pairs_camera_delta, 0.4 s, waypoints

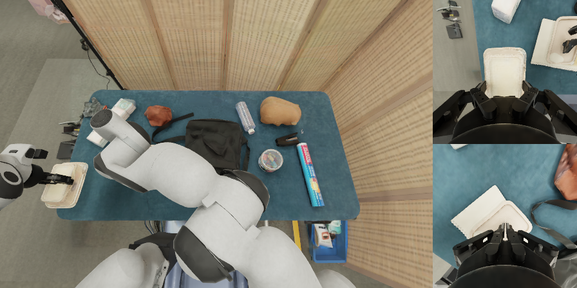R -351 43 814, -3 37 93, 71 -65 28, 4. L -596 144 651, -4 36 93, 100 2 4, 85. Camera 835, 1 -36 -93

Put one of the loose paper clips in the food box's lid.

R: position x=+0 y=-9 z=+9 rotation rx=+1.2 ry=+0.7 rz=-0.4 grip=-4 | L: position x=+0 y=+0 z=+0
